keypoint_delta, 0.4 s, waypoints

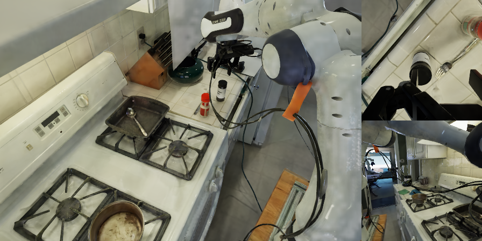R 185 599 890, 1 100 1, -96 1 -29, 72. Camera 777, 0 71 71, 100 0 0

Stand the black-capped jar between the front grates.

R525498537493501511502500485
